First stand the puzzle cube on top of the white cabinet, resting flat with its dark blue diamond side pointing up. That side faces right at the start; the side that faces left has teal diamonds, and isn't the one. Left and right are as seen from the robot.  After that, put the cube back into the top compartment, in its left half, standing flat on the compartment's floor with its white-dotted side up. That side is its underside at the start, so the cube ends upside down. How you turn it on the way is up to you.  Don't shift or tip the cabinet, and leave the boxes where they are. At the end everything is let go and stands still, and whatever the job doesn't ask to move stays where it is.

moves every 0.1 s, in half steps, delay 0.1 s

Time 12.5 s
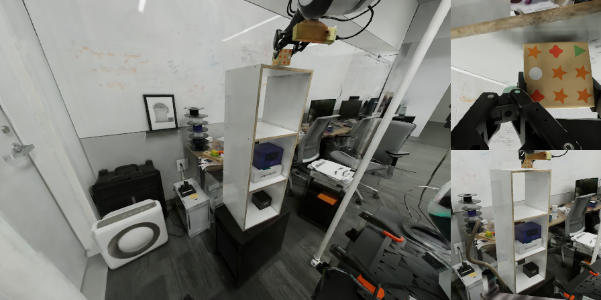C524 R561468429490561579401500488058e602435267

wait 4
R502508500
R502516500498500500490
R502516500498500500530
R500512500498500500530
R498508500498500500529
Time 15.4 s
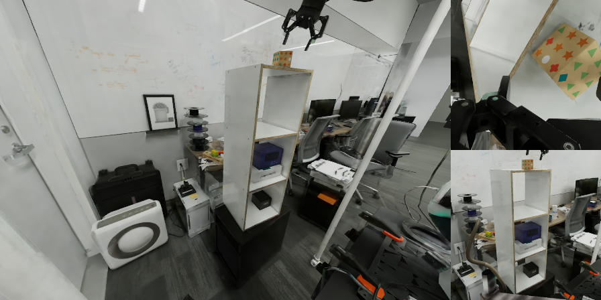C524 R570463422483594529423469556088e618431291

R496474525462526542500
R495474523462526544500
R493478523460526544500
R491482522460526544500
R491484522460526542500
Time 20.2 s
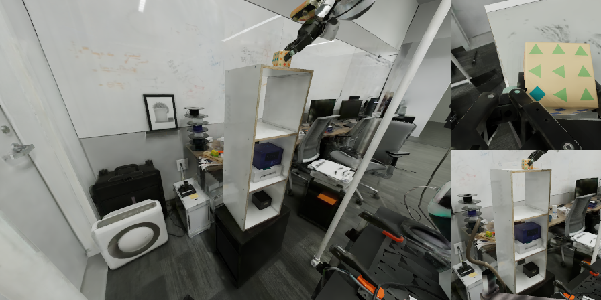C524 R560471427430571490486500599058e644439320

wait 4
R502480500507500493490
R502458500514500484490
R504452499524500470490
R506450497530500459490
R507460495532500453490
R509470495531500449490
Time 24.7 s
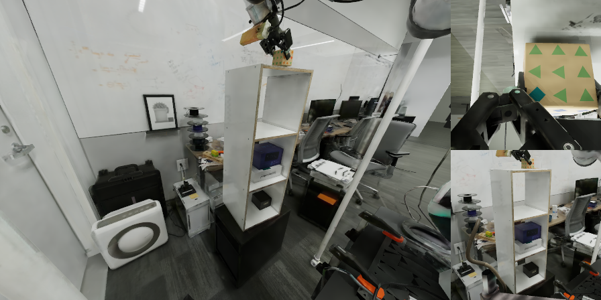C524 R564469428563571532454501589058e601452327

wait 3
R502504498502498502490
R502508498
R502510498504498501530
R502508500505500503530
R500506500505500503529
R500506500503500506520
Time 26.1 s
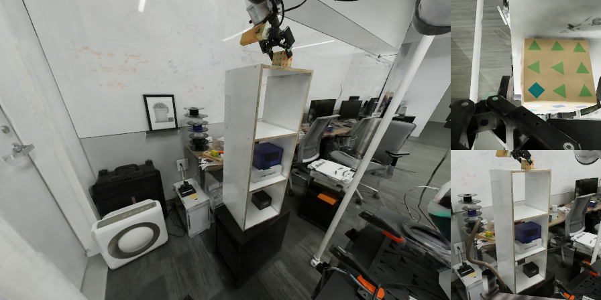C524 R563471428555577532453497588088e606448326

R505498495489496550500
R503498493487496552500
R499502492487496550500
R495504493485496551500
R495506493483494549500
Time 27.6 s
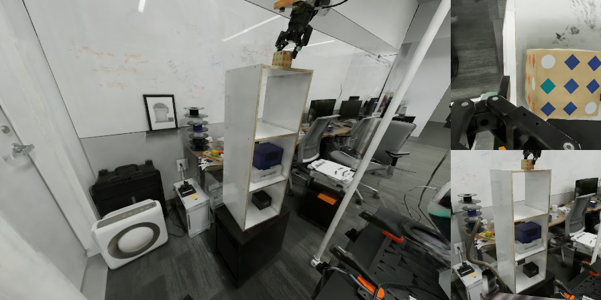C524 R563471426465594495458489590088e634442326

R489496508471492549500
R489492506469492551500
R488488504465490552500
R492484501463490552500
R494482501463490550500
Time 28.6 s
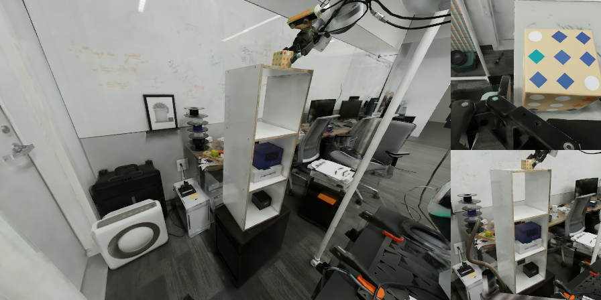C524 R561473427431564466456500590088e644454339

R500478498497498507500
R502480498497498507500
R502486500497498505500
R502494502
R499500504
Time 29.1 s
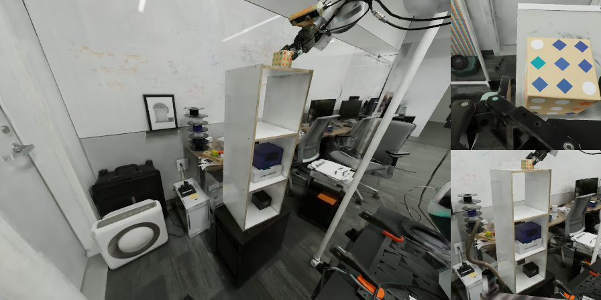C524 R562470426430562465454500589088e644455340

R497502505
R496502503
hold
hold
hold
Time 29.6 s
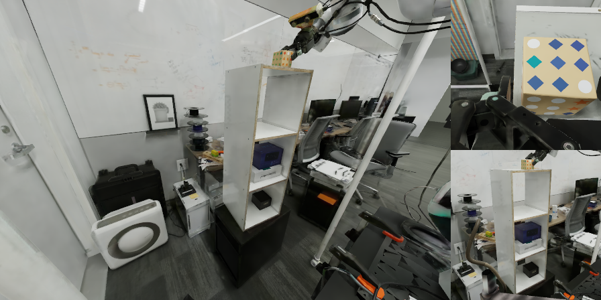C524 R561471427429561464454500589088e644457342

hold
hold
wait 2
R502502498502500498460
R502502498502500498460
R502502498502500498460
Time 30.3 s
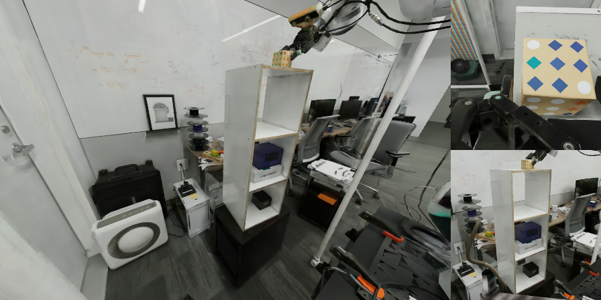C524 R561470427429561464454500589074e644457342

R502502498502500498465
R502502498502500498475
R502504498500500498481
R502504500500500498481
R502504500500500498481
R502504500
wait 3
R508476487504498497490
R514450474508496497490
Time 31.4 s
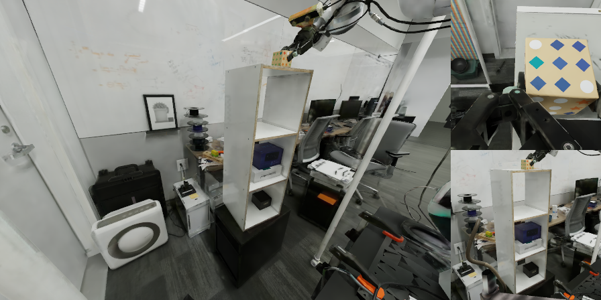C524 R561470426430562463454500589058e644455340

R525444452518488495490
R535444432526482496490
R537458432528478498490
R539486424534474495490
R537506420538468495490
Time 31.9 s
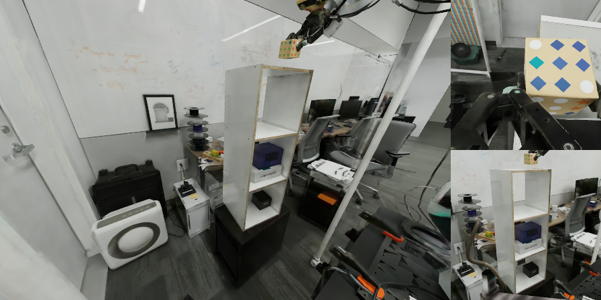C524 R568462415437570466444489582058e645446329

R533524420540466496490
R528536425542466496490
R521546436546466495490e433420356
R517554447548466495490e389428350
R512560458549468493490
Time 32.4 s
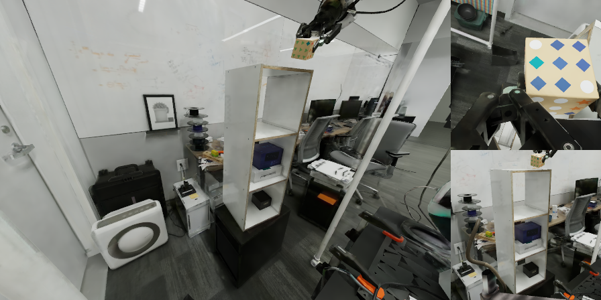C524 R574468401447579468425475561058e639435310

R509562466553470492490
R508562475557470492490e316482361
R507562481557468492490e323498368
R506566487557468490490
R503570492557466490490
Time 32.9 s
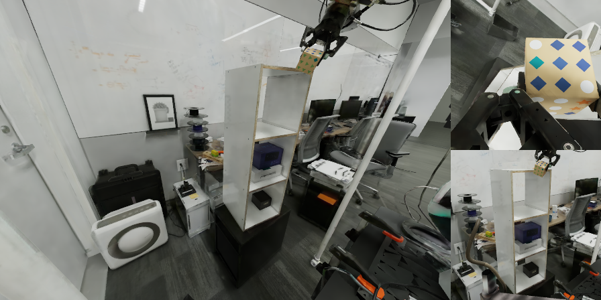C524 R576479395457588481413465536058e617431290

R496570499557466492490
R490568499556464494490
R482568503556462494490
R479568505554460494490
R473570510554460494490e460524423
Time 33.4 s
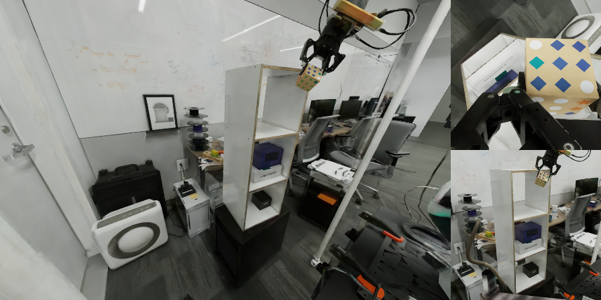C524 R577492394464593498407464509058e603434276

R472570514552460494490e472520429
R466572519550460497490
R461572522550458497490
R458574528550458497490
R451578535550458495490
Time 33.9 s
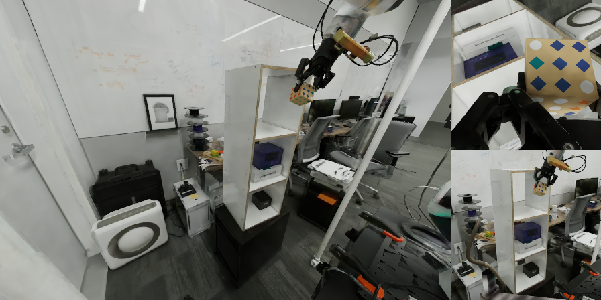C524 R574507398467592520407472475058e598437266

R443580541547460493490
R438580545546460493490
R443560537534468497490e522484525
R437556541530470500490e535476549
R428554549531468502490
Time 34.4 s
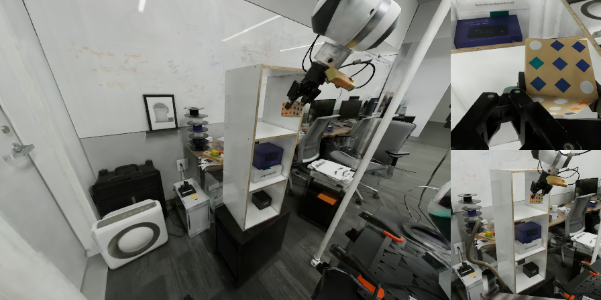C524 R571520404469589534411486456058e598437267

R423556554529468502490
R416558559527470504490
R414556565525472504490
R416550563521474507490
R419522552516478512490
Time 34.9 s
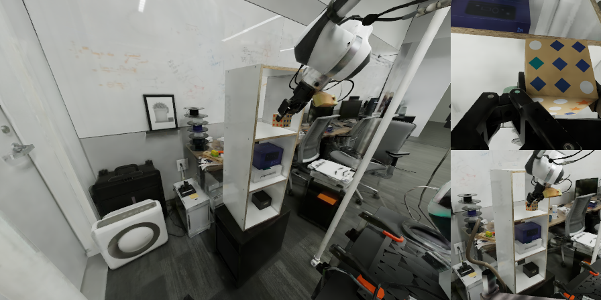C524 R565535412470585543418500443058e604434280

R424494547514480514490
R424480549514482514490
R424480549514484512490e500510553
R428482545514486512490
R431482542514490510490
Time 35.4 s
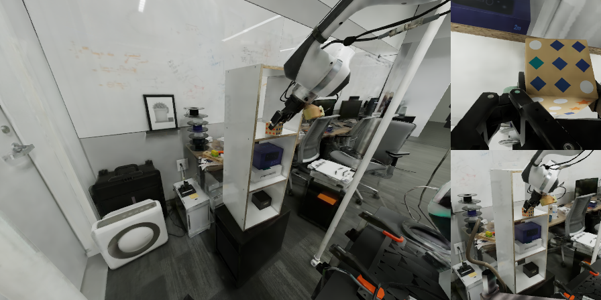C524 R560543418465583543422500437058e607434295

R435480540513492506490
R435478538513492504490
R434476534513492504490
R434478530511492506490
R437480527509492507490
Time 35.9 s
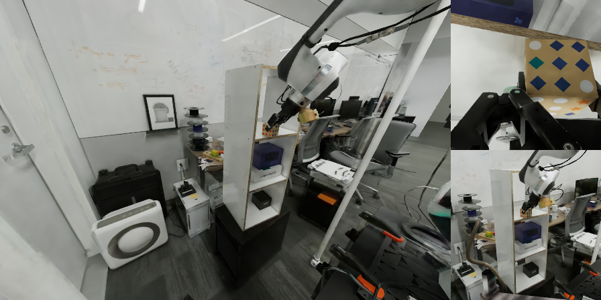C524 R558545422465581546423502437058e603436297

R439484527509492507490
R443484522507492505490
R446484516507492505490
R447484512505492505490
R449484509505492505490
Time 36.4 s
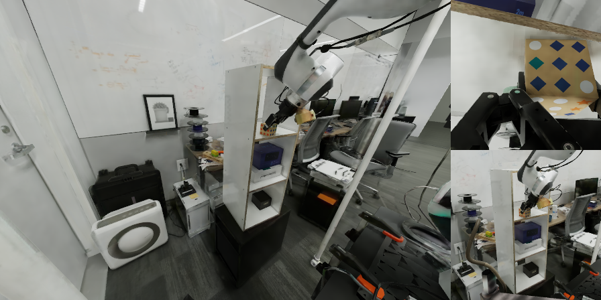C524 R556545424464581547423502436058e600437298

R451484507505492503490
R451484507505492503490
R451484507505492503490
R454484507505494505490
R467484507505496503490
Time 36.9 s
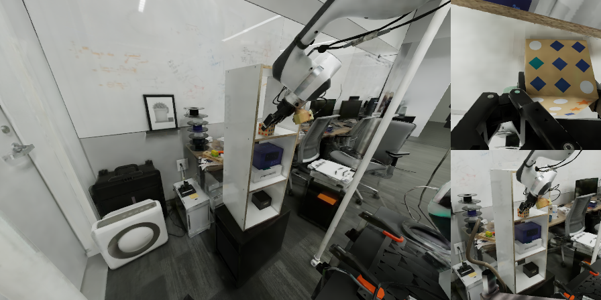C524 R552545424462580547425503434058e599438298

R483484509
R495484507
R501484506
R503486506
R502488502
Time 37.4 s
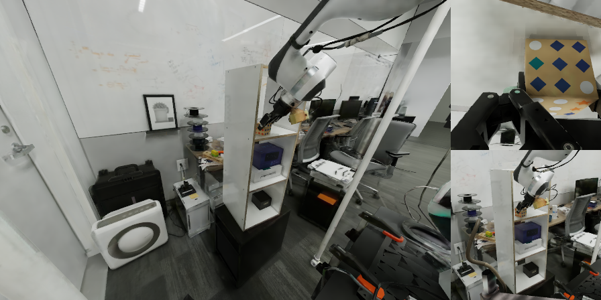C524 R550544425462579547425503434058e597439299

R502492498
R501494496
R499494496
R501494496
R501496496
R501498496
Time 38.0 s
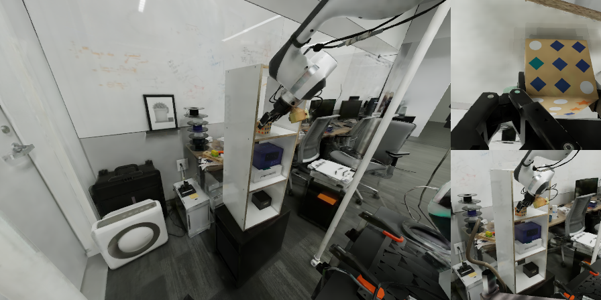C524 R550542426461579548425503434058e598438299

R503502495
R503504495
R503506495
R503504495
hold
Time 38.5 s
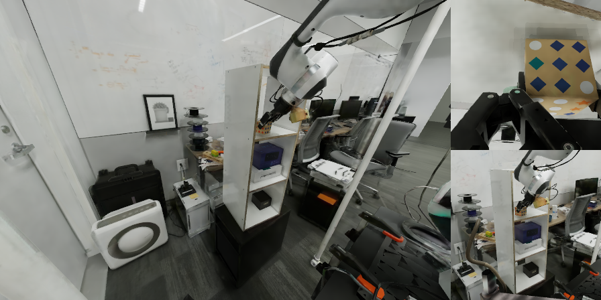C524 R550543425461579547425502434058e598438299

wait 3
R500506500498500500490
R500512500
R500514500496500501530
R500512502498500500530
R498510502498500500529
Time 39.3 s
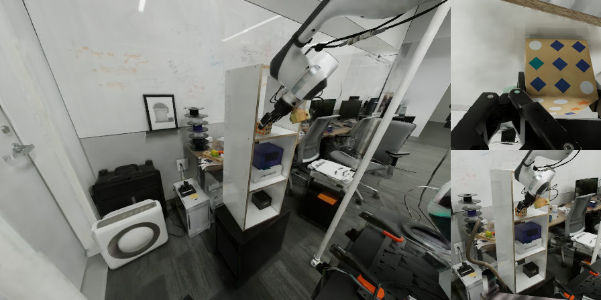C524 R550543424461579547425502434068e598438299

R498510502498500500520
R498508502498500500511
R498506502
R507492493
R514474484
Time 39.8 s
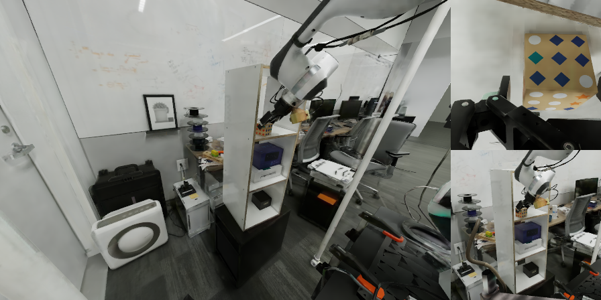C524 R551543424461579547425502434087e601437298

R526448470
R534424457
R534440457494502501500
R524456454493502505500
R510466456495500509500e678474529
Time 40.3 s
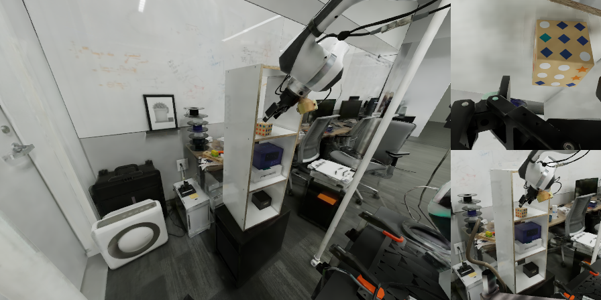C524 R557533421465581546425505434087e615432296

R499474466497500510500e643486526
R500446462500500512500e644490505
R500442470501500510500
R503450479503500508500
R502468486503502506500
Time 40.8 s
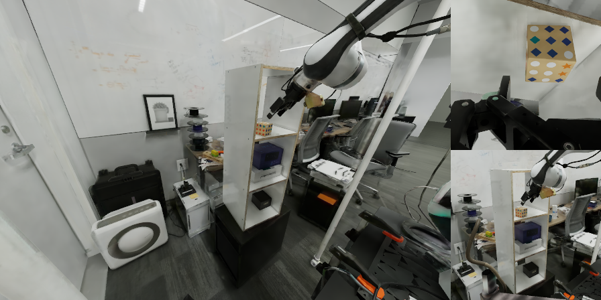C524 R558527417461580545426502433087e633430298

R499486490
R497496494
R495500497
hold
hold
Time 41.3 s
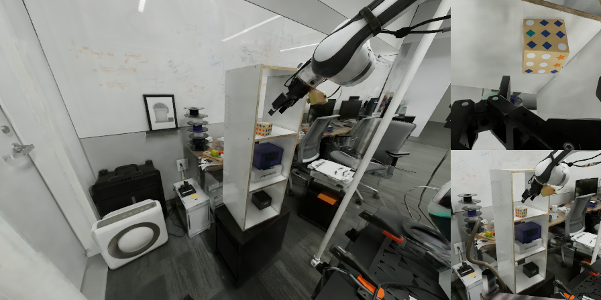C524 R558526415461580545425501433087e637430297

hold
R503500504
R501500504
R501500504
hold
